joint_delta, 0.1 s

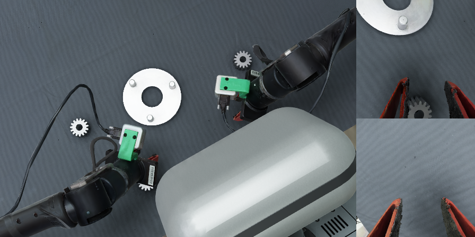R joints 11 130 -33 -38 -73 49, 246 -144 81, 6 36 -93, 75 -64 -20, 39. L joints -8 135 -35 50 67 -59, 261 87 86, 17 -50 -85, -69 -67 25, 38. Camera 169 62 1031, 13 -8 -99, -51 -86 0

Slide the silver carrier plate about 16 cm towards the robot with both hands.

R504501485494523468499 L493502481498485522501
